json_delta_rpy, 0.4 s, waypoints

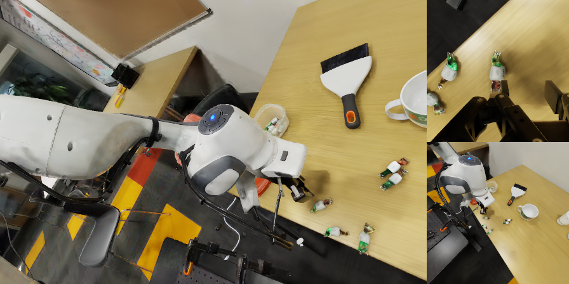R 419 -234 66, -2 -2 -100, 82 57 -3, 46. Camera 239 -514 631, 37 72 -59, 26 -69 -67

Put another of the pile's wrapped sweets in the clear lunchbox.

{"arm": {"position": {"x": -25.5, "y": -17.4, "z": -6.5}, "rotation": {"roll": 0.6, "pitch": -1.2, "yaw": -3.6}}}
